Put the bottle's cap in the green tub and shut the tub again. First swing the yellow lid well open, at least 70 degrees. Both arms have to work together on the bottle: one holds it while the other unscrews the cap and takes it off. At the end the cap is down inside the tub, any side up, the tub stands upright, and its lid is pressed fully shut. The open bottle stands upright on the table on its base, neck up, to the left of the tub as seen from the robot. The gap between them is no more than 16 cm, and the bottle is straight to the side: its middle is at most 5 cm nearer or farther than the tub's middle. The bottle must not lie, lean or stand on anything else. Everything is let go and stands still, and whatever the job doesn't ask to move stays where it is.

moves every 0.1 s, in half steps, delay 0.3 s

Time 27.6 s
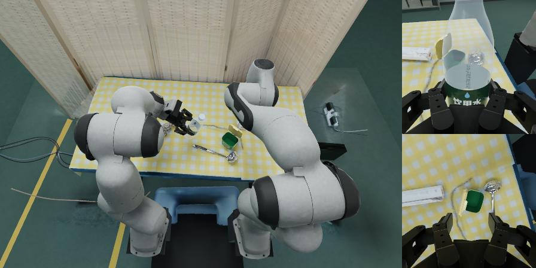C561 R555714397499600501455500411055e559617281 L499741396583553480477499403057e452625322

R452512527498542500500 L544562525492506470490
R442514526498542500500 L523568519495504482490
R432514527498544498500 L507572516497504490490
R435514522498538498500 L501556514500502494490
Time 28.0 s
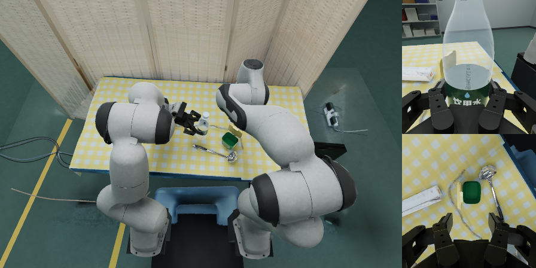C561 R546716399499600501434500425055e558617284 L511746399592532476475500403057e457634337

R425514519498530498500 L499544510
R423516517498524498500 L499534508
R419516517498520496500 L499528508
R435514516500514496500 L499522508
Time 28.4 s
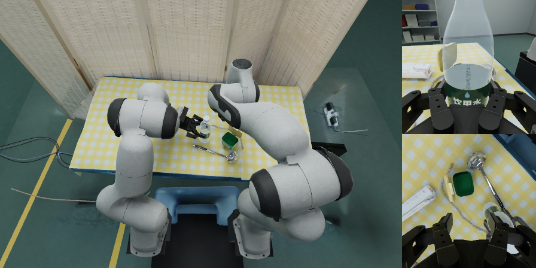C561 R536718400499600501422499438055e558617288 L514757400593527475474499403057e459642346

R441512514500510496500 L498518506
R451512513500506496500 L496516506
R457510511500506494500 L496514506
R461508511500504494500 L496514506
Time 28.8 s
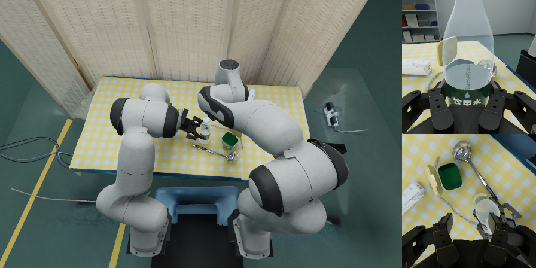C561 R525720401498600500417498444055e558617292 L514761400593527475474499403057e460645348

R465508510500504494500 L498512506
R471506512502504494500 L498510506
R475506512502504494500 L498510504
R477504512502504496500 L498510504
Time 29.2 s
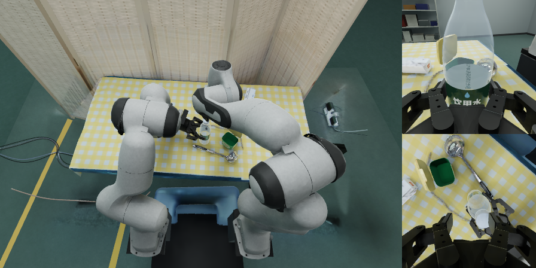C561 R518722401498600500417498445055e559618295 L514762400593526475474499403057e460646349

R479504511500504496500 L498508504
R479504511500504494500 L498508504
R483504511500504494500 L498506504
R487502511500504494500 L498504502
